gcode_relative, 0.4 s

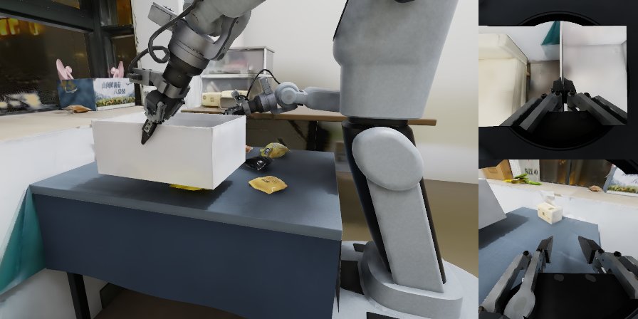R 530 -175 123, 89 32 -32, 36 -93 7, 51. L 478 323 152, 56 -1 -83, -2 -100 -1, 3. Camera 132 790 272, 28 -92 -28, -96 -29 0

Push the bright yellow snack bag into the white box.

T1 G91 G1 X-12.0 Y46.8 Z-10.6 A-3.7 B3.5 C14.6 S48.9
T2 G91 G1 X-26.6 Y50.6 Z-0.1 A-0.4 B0.0 C0.8 S0.0
